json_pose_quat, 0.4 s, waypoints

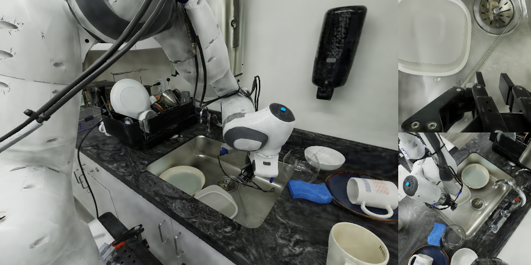R 543 -105 2, 18 33 -93, 98 -18 12, 25. Camera 4 -368 498, 66 60 -44, 66 -75 -5
{"arm": {"position": [0.543, -0.105, 0.002], "rotation": [0.068, -0.748, -0.637, -0.175], "gripper": 0.025}}

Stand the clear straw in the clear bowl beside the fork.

{"arm": {"position": [0.510, -0.134, -0.025], "rotation": [0.086, -0.928, -0.345, -0.115]}}
